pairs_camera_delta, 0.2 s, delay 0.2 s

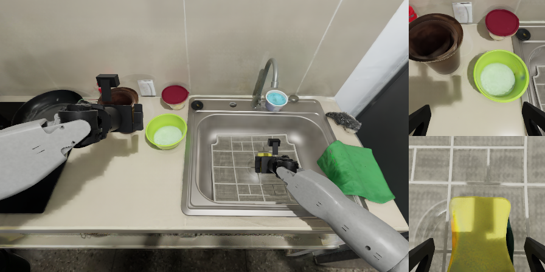R 274 115 882, -2 0 100, 100 -1 2, 89. L -225 -59 573, 1 -19 98, 100 1 -1, 90. Base. Head 0 54. Camera 712, 1 -58 -81

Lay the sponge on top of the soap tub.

R: position x=+0 y=+0 z=+12 rotation rx=+0.1 ry=+0.0 rz=+0.0 | L: position x=+0 y=+0 z=+0 grip=-1 | base forward=+0 left=+0 turn_left=+0.0
